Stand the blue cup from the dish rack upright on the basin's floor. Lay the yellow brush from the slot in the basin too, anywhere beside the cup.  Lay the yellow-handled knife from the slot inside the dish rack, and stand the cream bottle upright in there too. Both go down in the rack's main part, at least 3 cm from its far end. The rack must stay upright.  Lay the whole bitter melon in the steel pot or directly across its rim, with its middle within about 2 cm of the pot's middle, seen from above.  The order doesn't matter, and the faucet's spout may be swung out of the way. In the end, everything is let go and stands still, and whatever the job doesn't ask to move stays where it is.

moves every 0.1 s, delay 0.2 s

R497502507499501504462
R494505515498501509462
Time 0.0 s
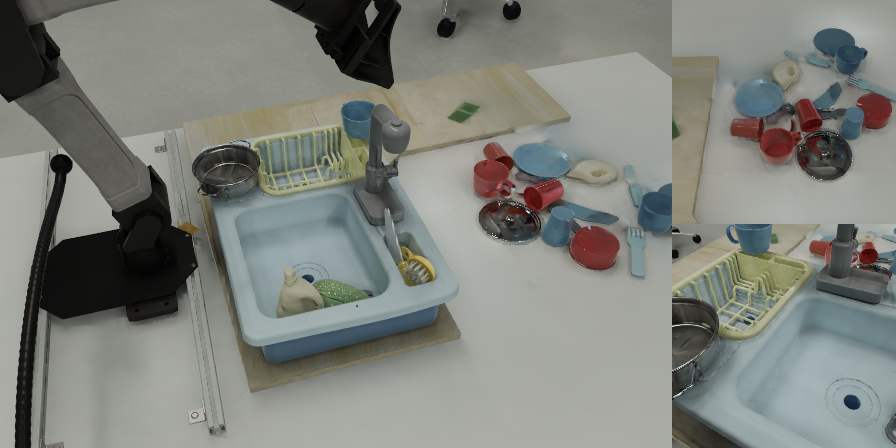C543 R513609439577558526532500405074

R488511525496502516476
R484522529493504523500
R477535525491506528510
R473541517490508530500
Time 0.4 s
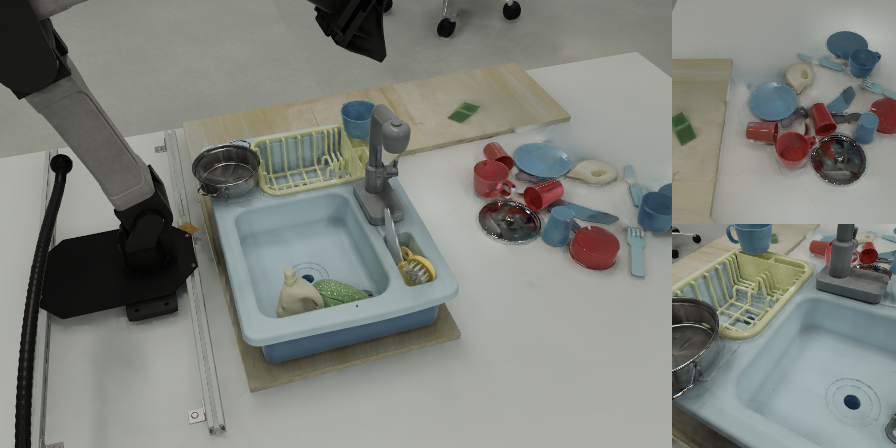C543 R512606446574561527534501406033

R470545507489509530500
R470542502489509528500
R474535499491507523500
R477530498492506519500
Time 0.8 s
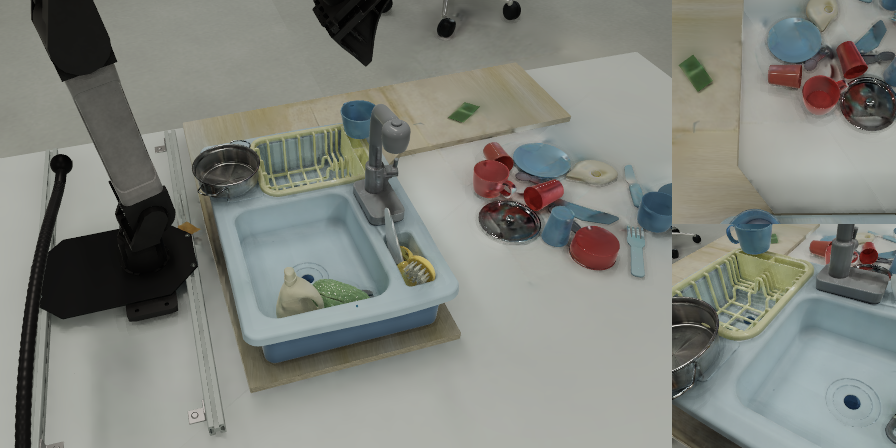C543 R506615455558578521531502405036

R480525497493505516500
R483522498494504514500
R486520499494504512500
R488518499495503511500
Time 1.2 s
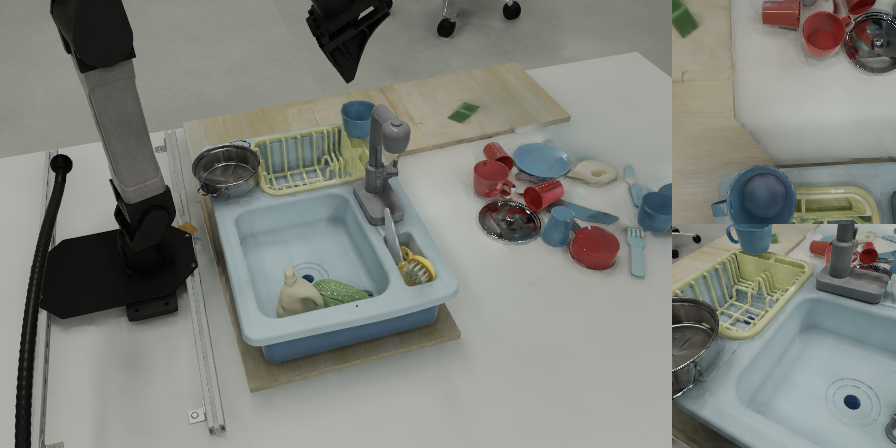C543 R500622456546588514527501404036

R490514499496503509500
R491513499496502508500
R491513500496502508500
R490514501496502509500
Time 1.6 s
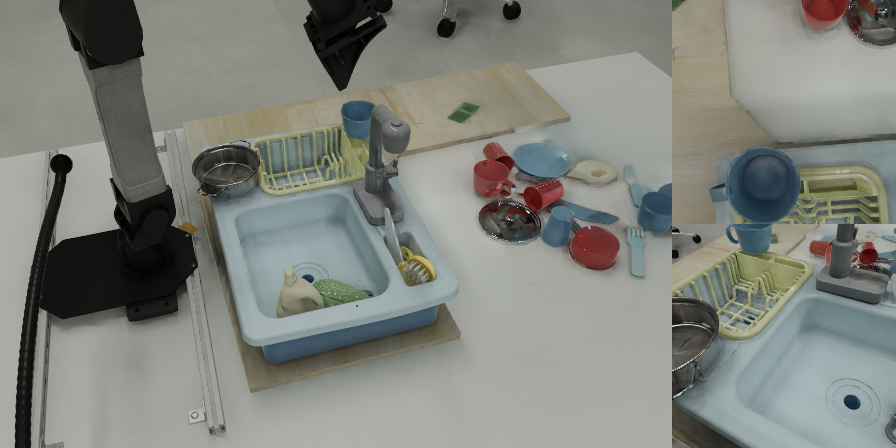C543 R498626456540591511525501403036

R491514501496502509500
R493512499497501507500
R494509499497501506500
R494508499498501505500
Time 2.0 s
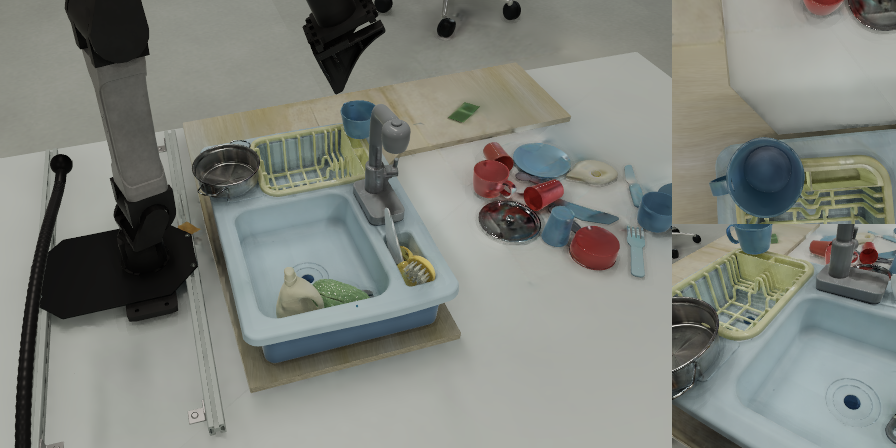C543 R497628457536593509524500403036

R494507499498501505500
R495508499498500505500
R495507499498500504500
R497505500499500503500
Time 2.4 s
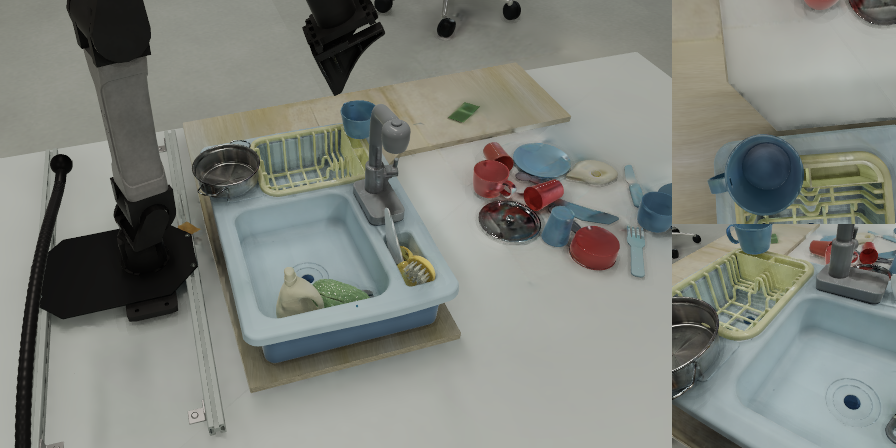C543 R496628457535593508523500403036

R498502500
hold
hold
hold
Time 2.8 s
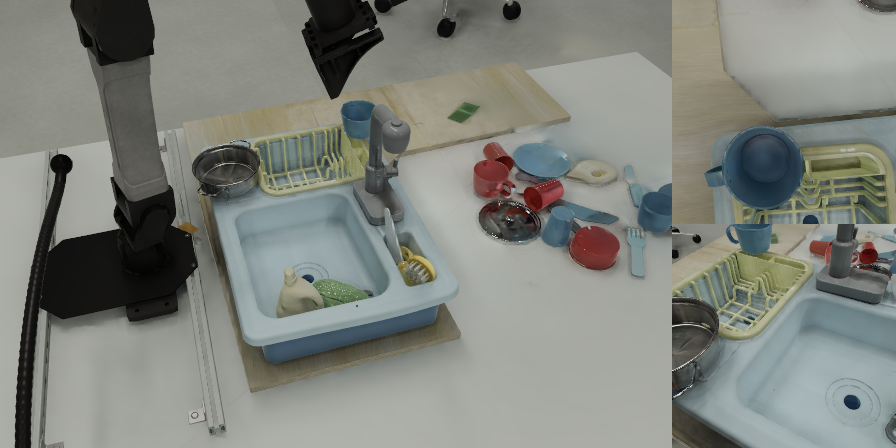C543 R495630456532595507523499403036

hold
R509509499502501501500
R517517498504502502500
R525525498506502503500
R528529497507502503500
R524524499506501502500
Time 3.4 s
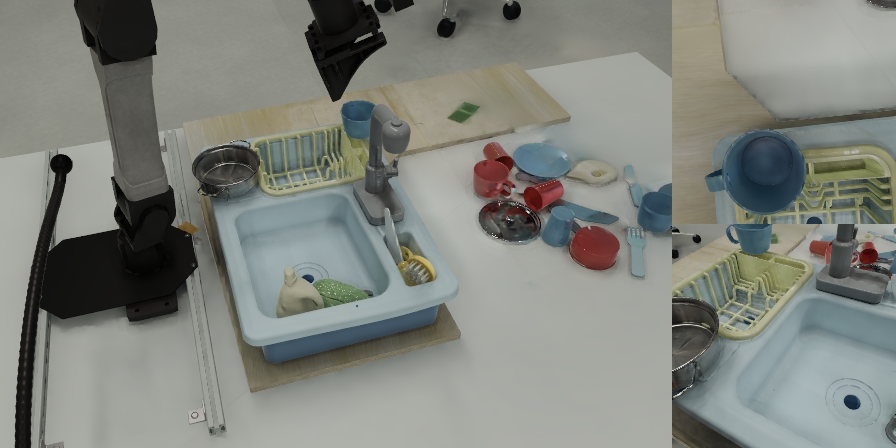C543 R497632456530595508521502402036

R519520502505499500500
R516516504504498498500
R511513503503498498500
R510514501
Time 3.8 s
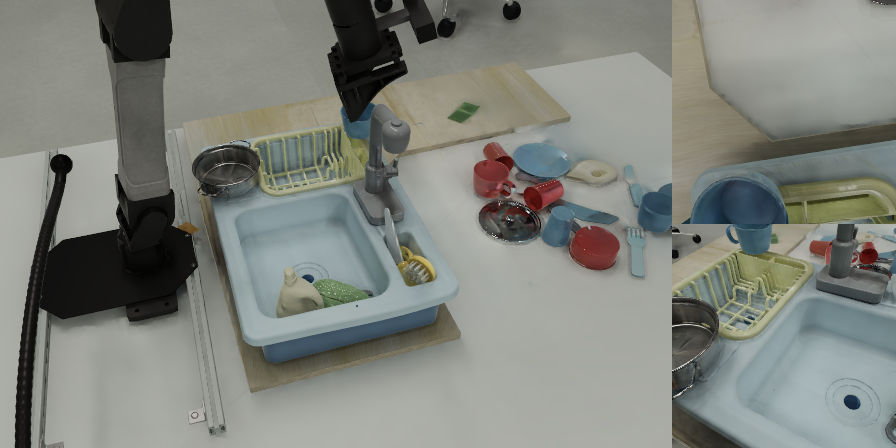C543 R503639455526596511517507402036

R510514500
R509514500
R508512499
R507511499
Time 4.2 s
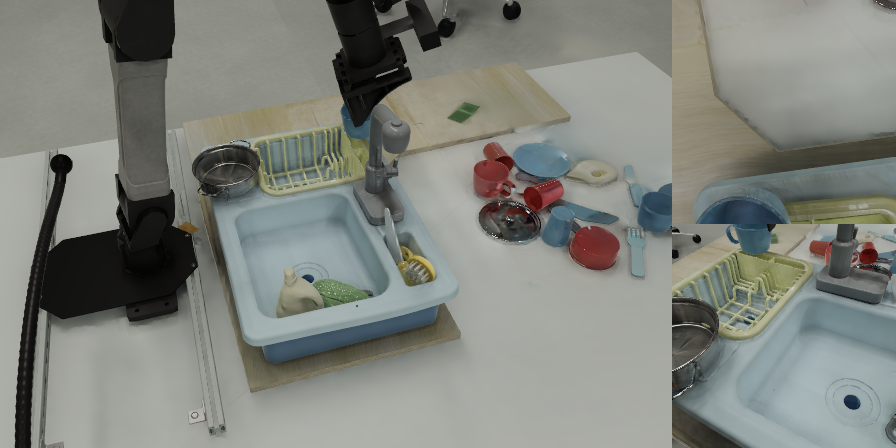C543 R504642456527595513518509402036

R507512499
R507513498
R507514498
R506511498
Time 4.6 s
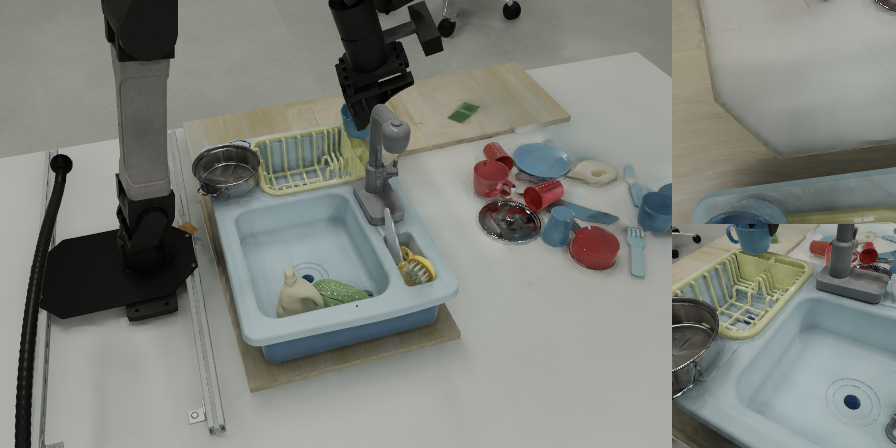C543 R505644457527595514518509402036

R506508498
R505506497
R504505497
R503506497
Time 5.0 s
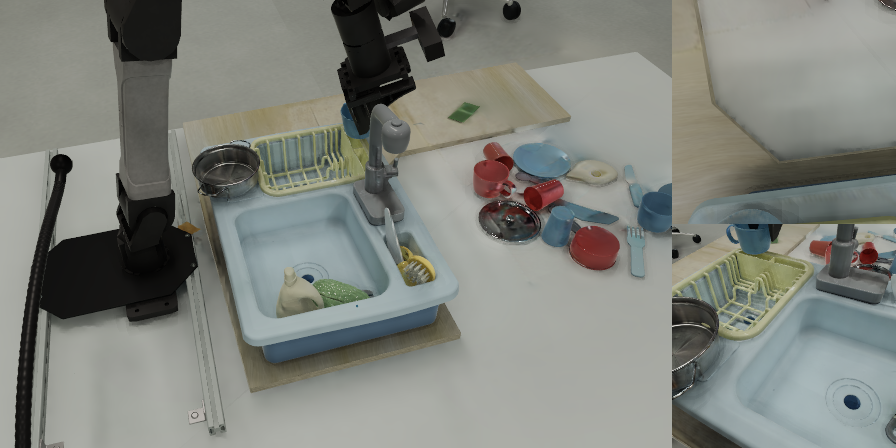C543 R506645457527595514518509402036

R503506497
R503505497
R502502498
hold
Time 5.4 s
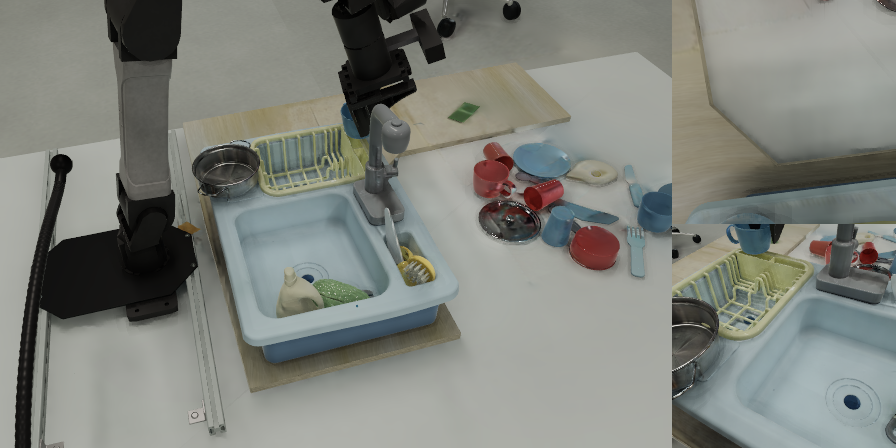C543 R507646457527595514518509402036

hold
hold
hold
R499500500500500500464
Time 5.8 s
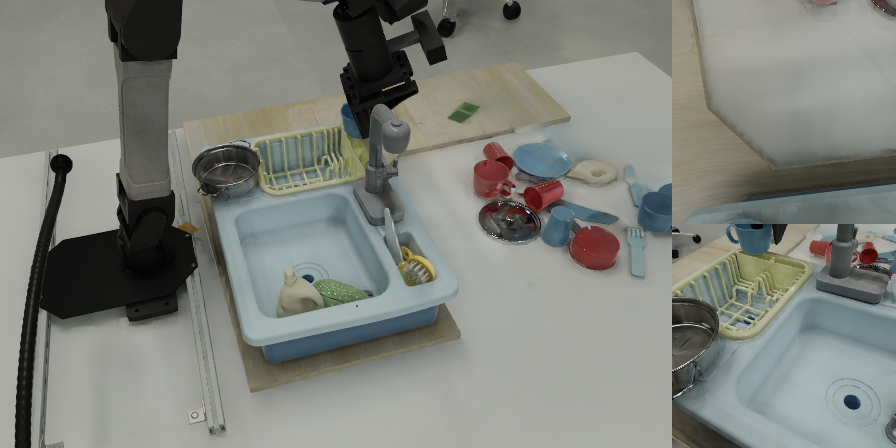C543 R507647457528595514519509402036

R499500500500500500464
R500500500500500500478
hold
hold
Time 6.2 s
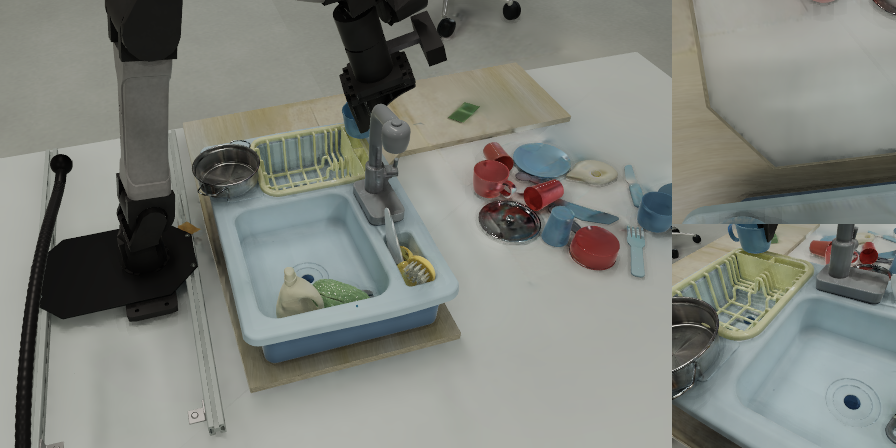C543 R507647456528595514519509402004

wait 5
R498485499
R495470499
R494460499
R493456498
R491472497
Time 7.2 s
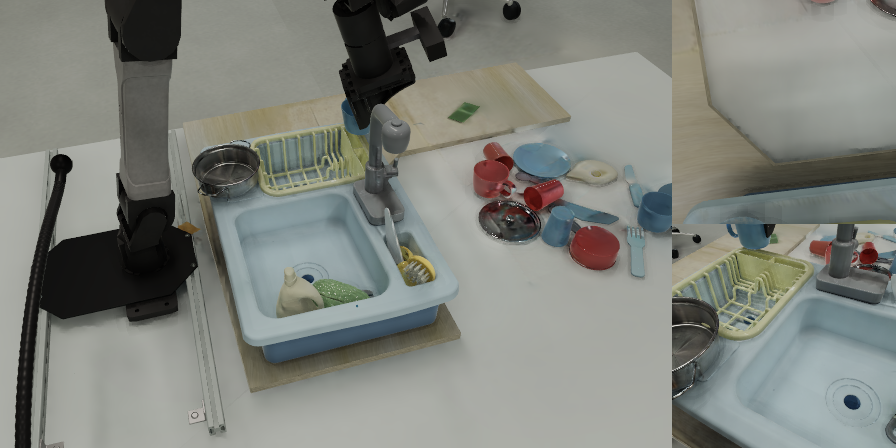C543 R507643457528595514519509402004

R489486496498500503498
R489495496498500504498
R492496497498500503498
R495495499
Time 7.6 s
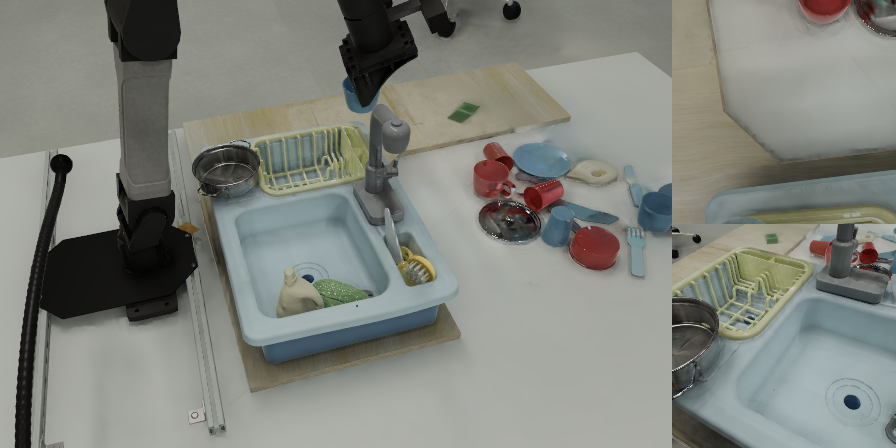C543 R507635456529595515519509402004

R497494500
R499495500
R499498500
hold
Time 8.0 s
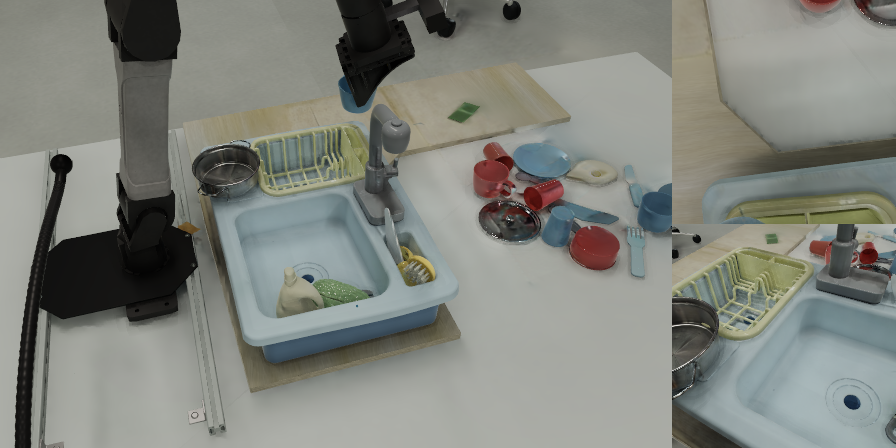C543 R506635456527595514519509402004

hold
hold
hold
hold
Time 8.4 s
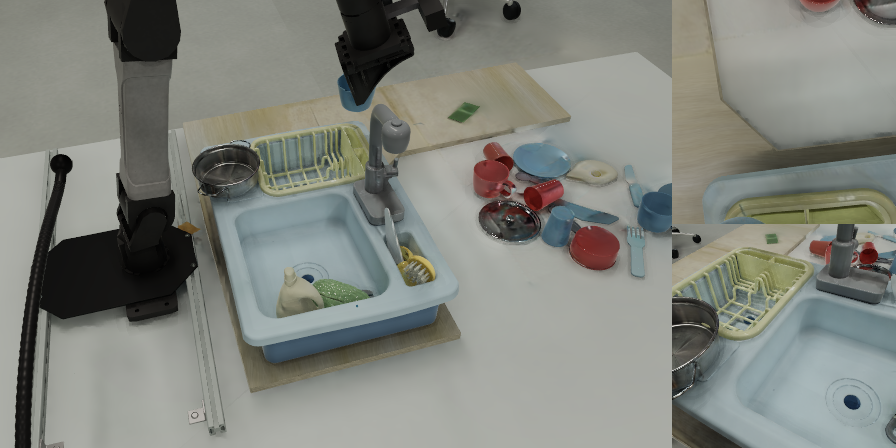C543 R505634456527595514519509402004

R490501492501499500498
R480501483
R470502473500498499498
R467496468501497497498
R469493467502496495498
R481494478503496495498
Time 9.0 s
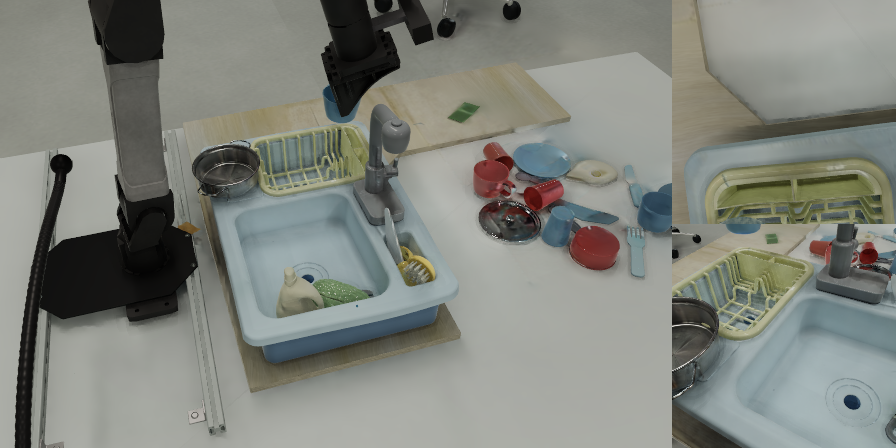C543 R499637452523597512519507402004

R482498478502496496498
R480501475502495498498
R473503468501495498498
R479500476501496498498
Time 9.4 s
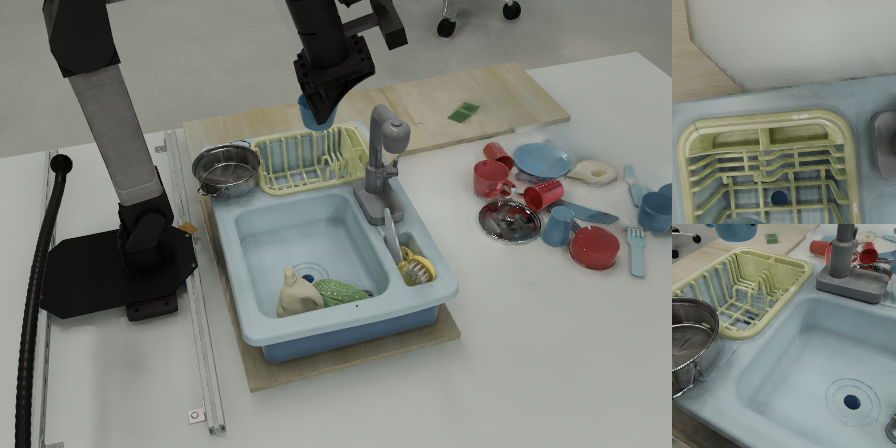C543 R491634444526596514521508403004

R481499474501494498498
R482503469501493499498
R479507459500492500498
R481504470500492500498
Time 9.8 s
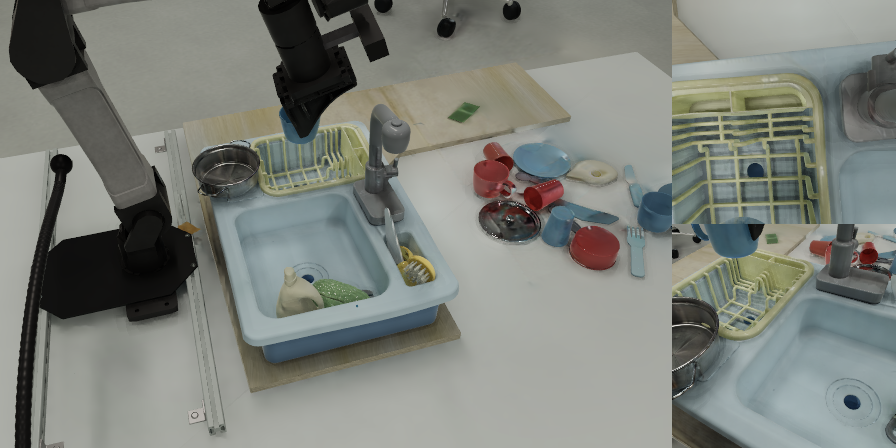C543 R485634436527595515524509403004

R485503471500490499498
R489505468501488499498
R488508459501488500498
R489506470500490500498
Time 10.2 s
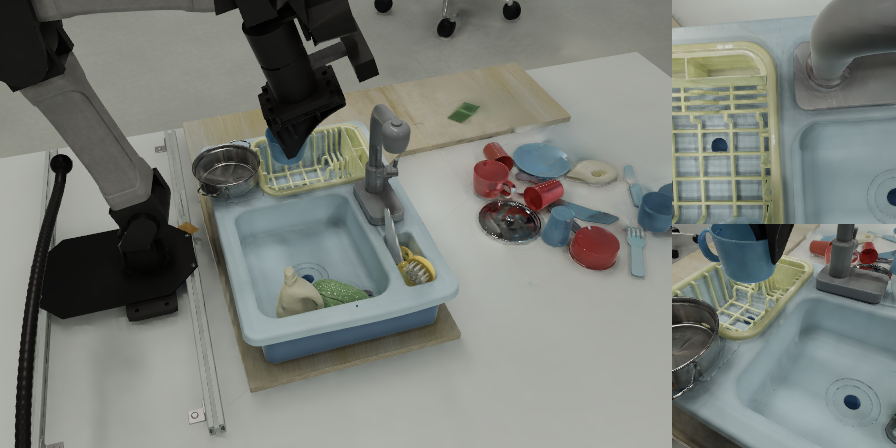C543 R481635423526595517527510404004

R490507474500487500498
R491509472501486500498
R491513462501487500498
R492512472501489501498
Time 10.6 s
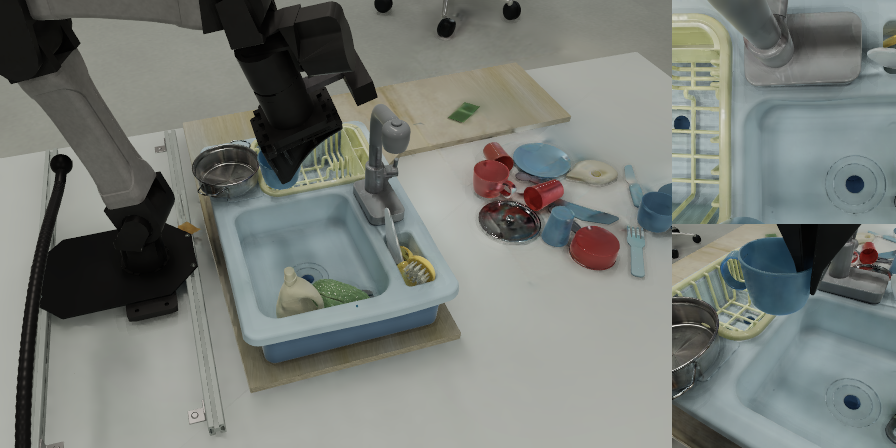C543 R480636412525595519533510406004

R493524484501489501498
R495535492501491500498
R496543491501493499498
R501540491500496497498
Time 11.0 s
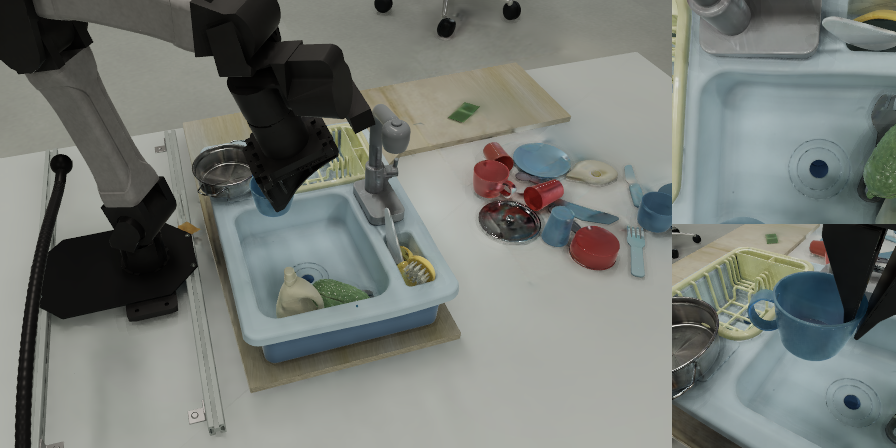C543 R478639403523595520538511408004

R508533493499497494498
R510528495499497494498
R510522496499498494498
R508519496499499495498
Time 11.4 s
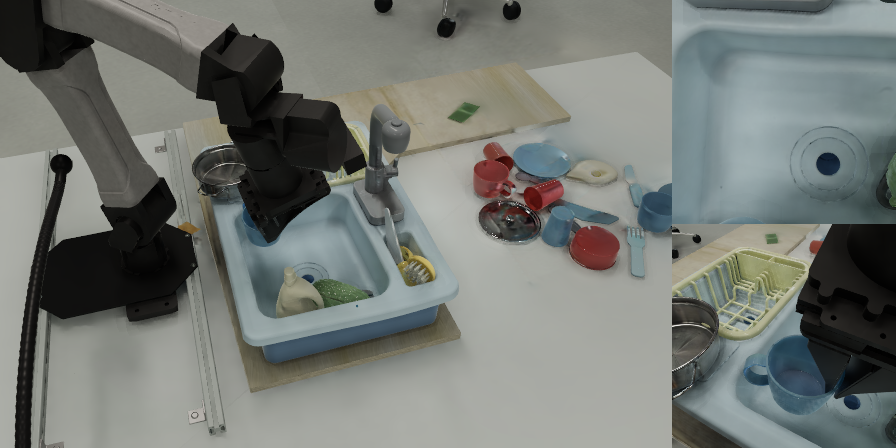C543 R475653402518595524542514410004

R506516497499500495498
R505515497499500496498
R504512498499500497498
R504511498
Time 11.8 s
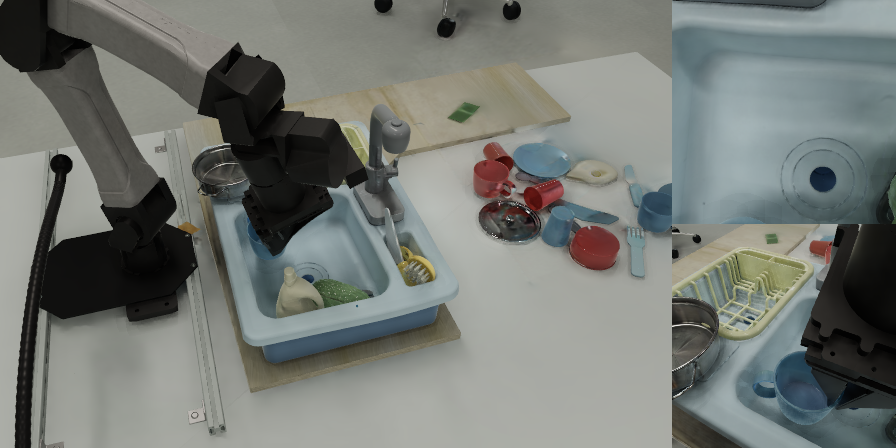C543 R476658401520595523543513411004

R503512498
R501514499
R500514499
R501511499
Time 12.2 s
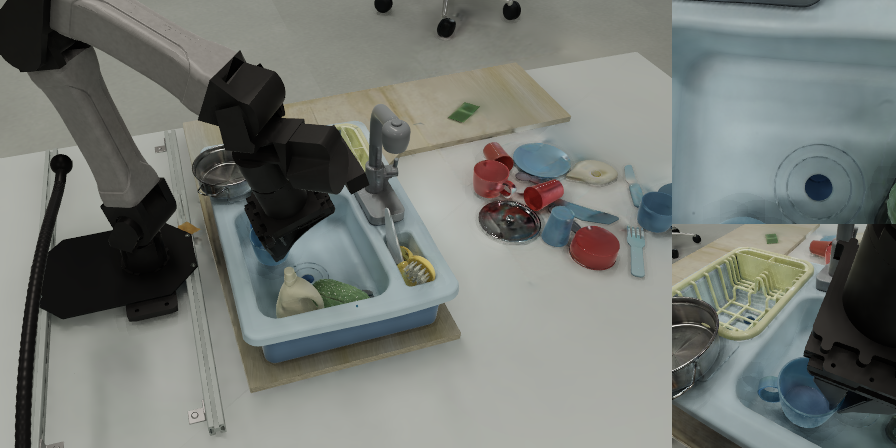C543 R477660401521595523543512411004

R501507499
R501505498
R500505499
R500505499
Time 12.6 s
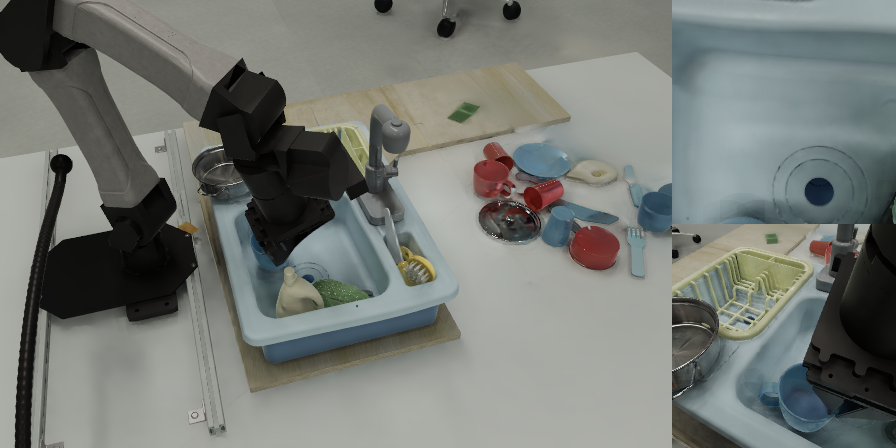C543 R477662401521595523543512411004

R499505499
R499504499
hold
hold
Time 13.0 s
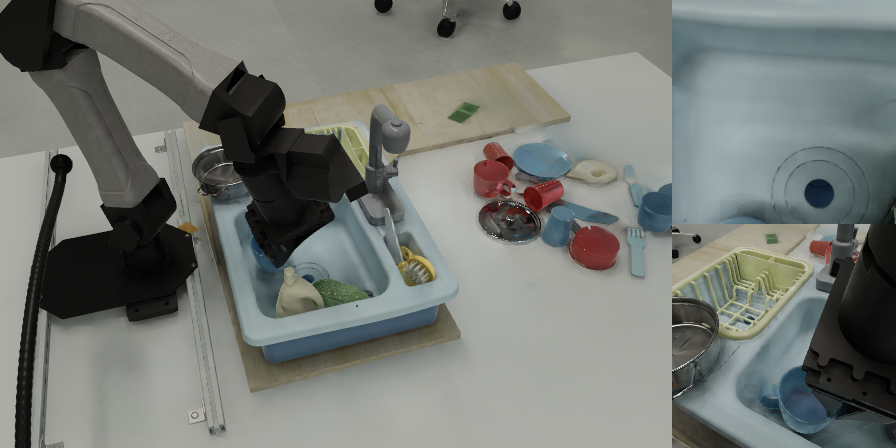C543 R477663401521595523543512411004

R501499499
R501499500
hold
hold
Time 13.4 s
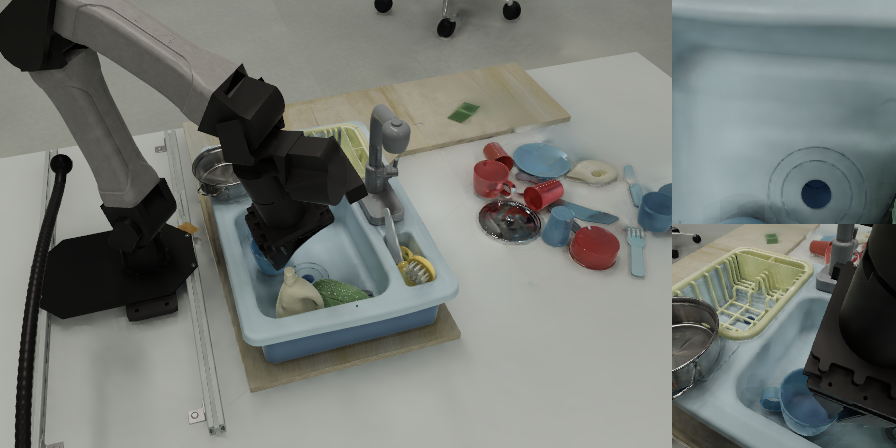C543 R477664401522595522543511410004

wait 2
R499499501500500500540
R499499501500500500540
R499499501500500500540
R499500501501500500521
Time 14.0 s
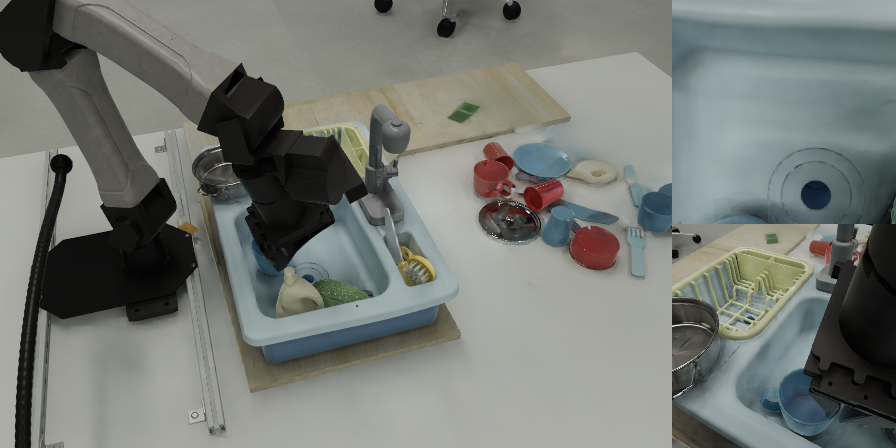C543 R477664401522595522543511410010

hold
hold
hold
hold
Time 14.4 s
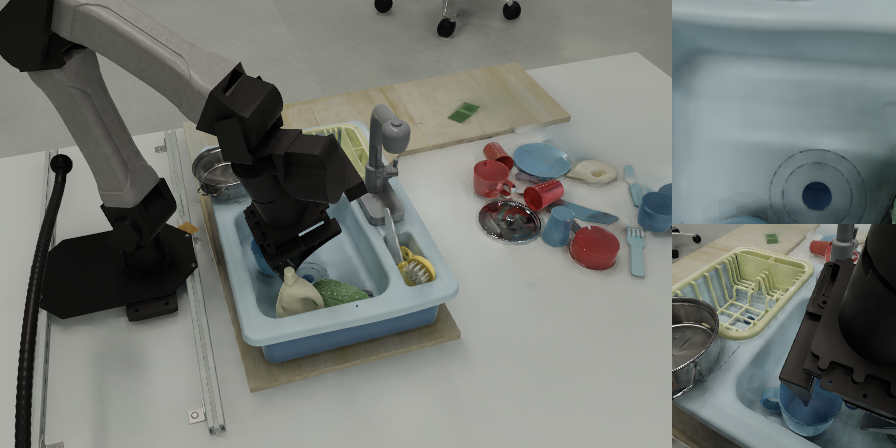C543 R477663401523595523543511411051

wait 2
R499485500
R499469500
R502445499
R507428498
R507432498498506498500
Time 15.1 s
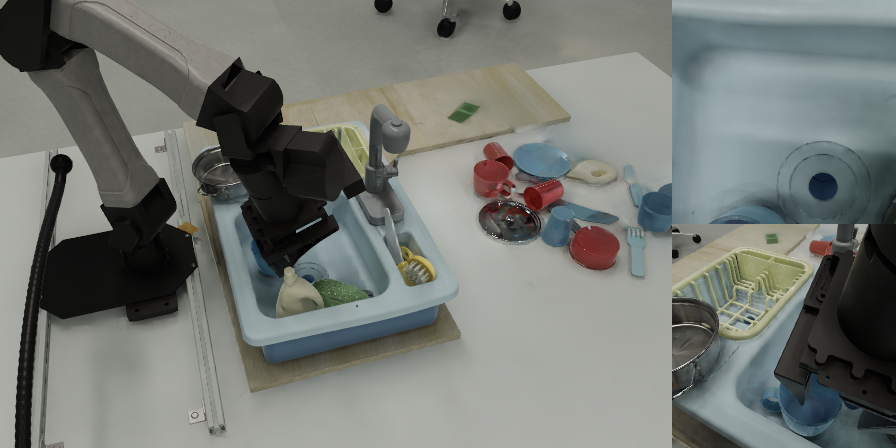C543 R476659401521595524543513411051

R503444501499513500500
R501459502499520502500
R504463501499525501500
R511464499497528499500
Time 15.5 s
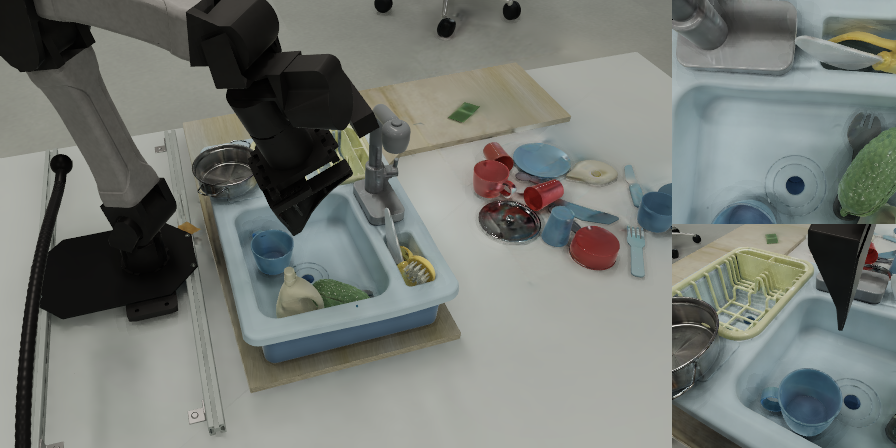C543 R482639399530593520539507408051

R515465497497530497500
R521468498497530497500
R525472498497530498500
R533479502498522500500
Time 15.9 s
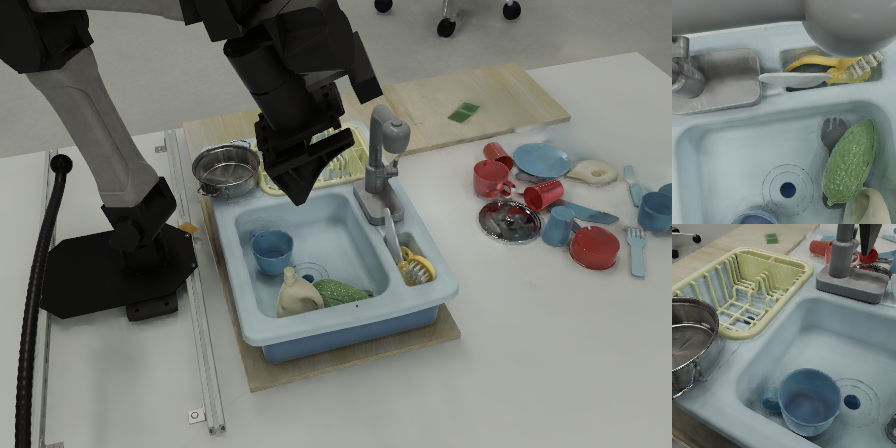C543 R485628399536593511520504402051

R539485505499515501500
R542489508499510501500
R530493506499507501500
R530495507500507501500
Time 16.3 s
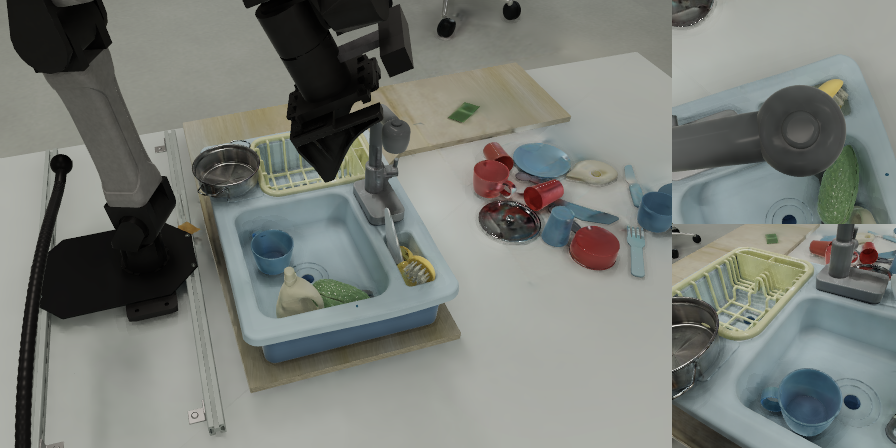C543 R497620400540592502501501400051

R533495508500508501500
R530495507500507500500
R533499510501507500500
R535499511502508500500
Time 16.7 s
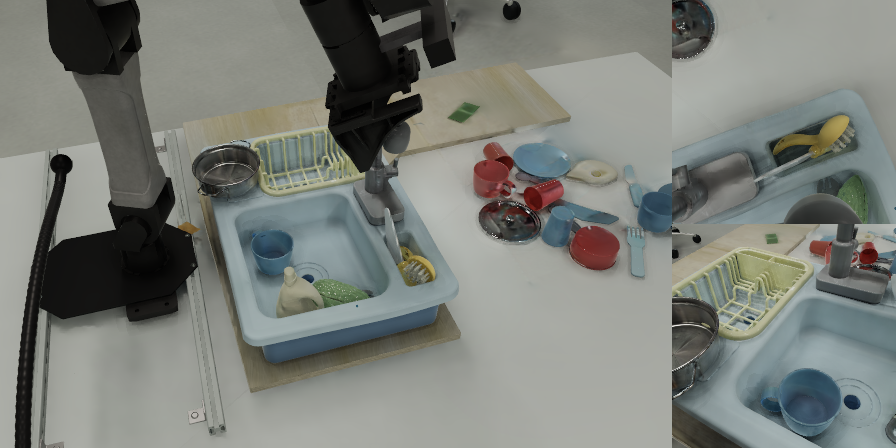C543 R508619403539592500496502400051

R545499512503510499500
R549501513504511499500
R533507505504516501500
R517512497504521503500
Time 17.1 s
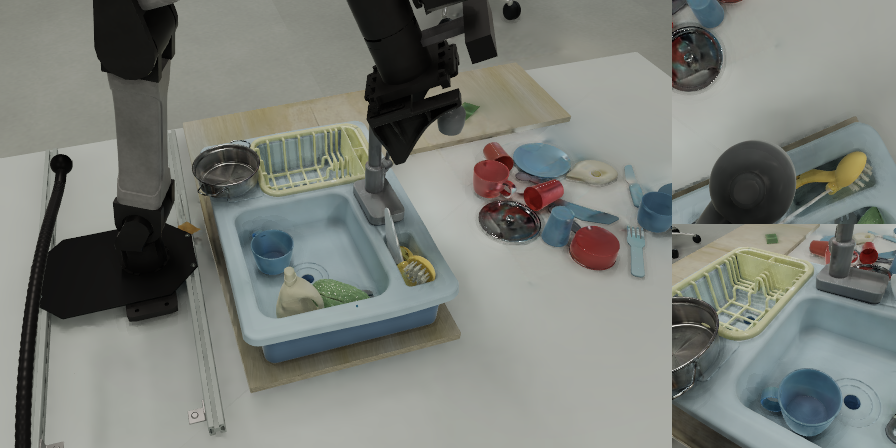C543 R517619406539592500492503400051

R500517489504526505500
R493520483504528506500
R490525479503529507500
R491519479502528505500
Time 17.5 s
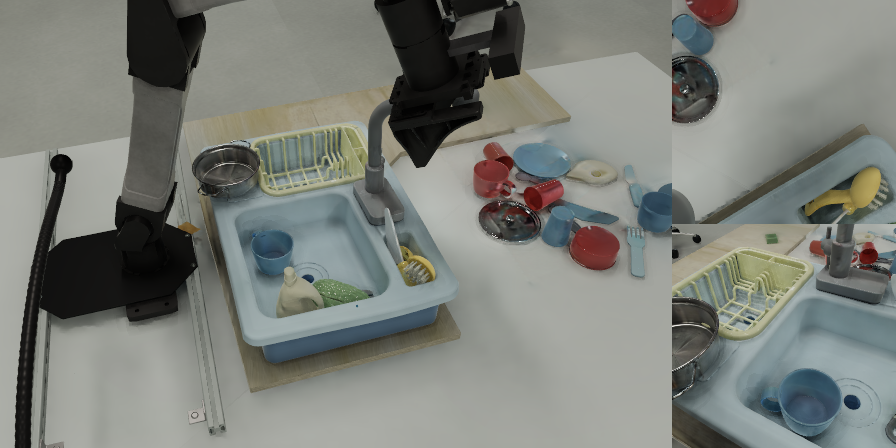C543 R524622406536593498475508404051

R495510484501523501500
R498504487500519498500
R499502489500516498500
R500500490500514497500
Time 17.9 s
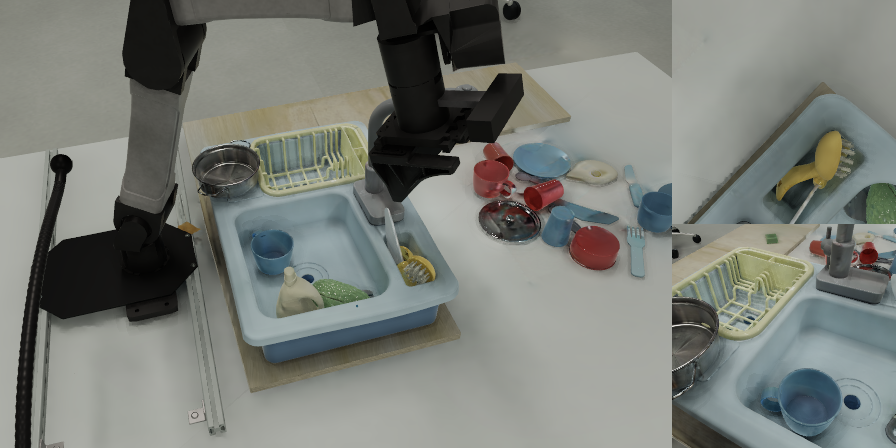C543 R519630400525597494453507412051

R501500491499513497500
R501501491499512498500
R501500492499511498500
R501500491499511498500
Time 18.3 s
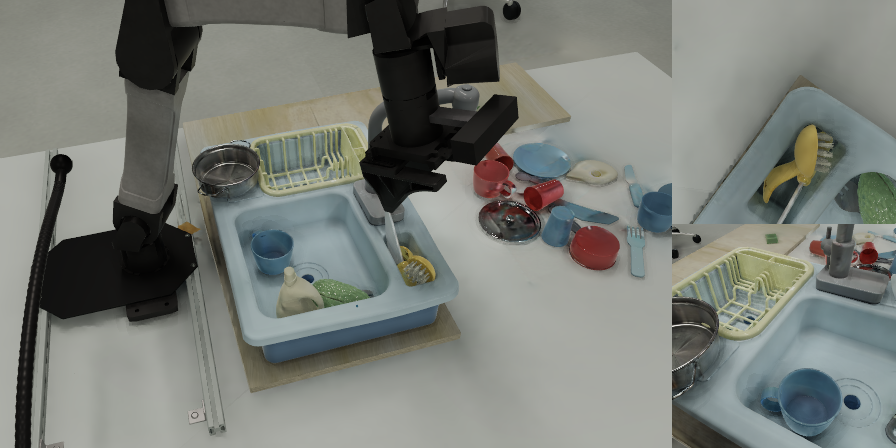C543 R517633398523597492442507419051

R501501492499509498500
R502499494498507497500
R503496496498505497500
R504494497498504496500
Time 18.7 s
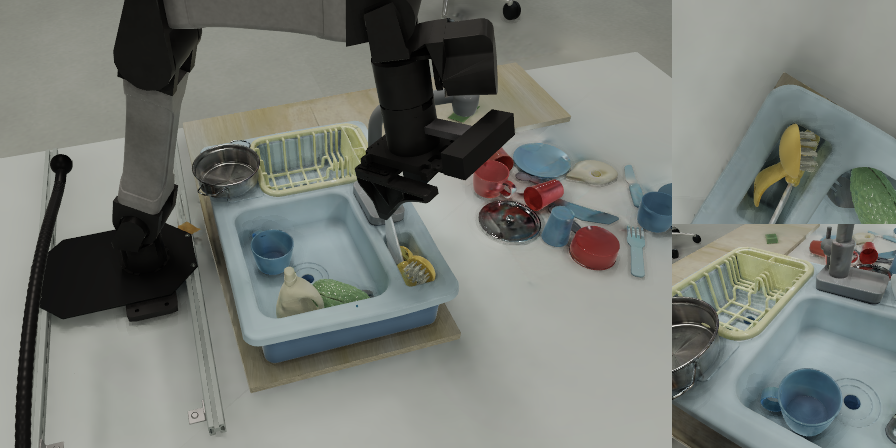C543 R515635396520598491435507424051

R505494497498503496500
R505494497498503496500
R504495497498502497500
R503496498498502498500
